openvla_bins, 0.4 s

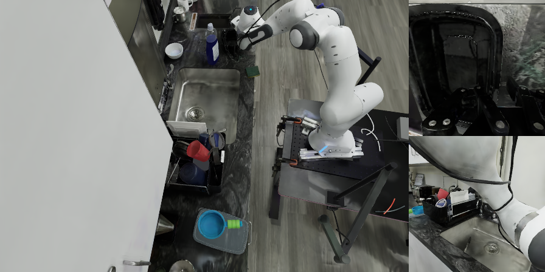R 220 -568 1561, -4 19 98, -9 98 -19, 41. Camera 1324, -10 -46 -88

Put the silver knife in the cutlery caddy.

128 127 125 128 128 128 117
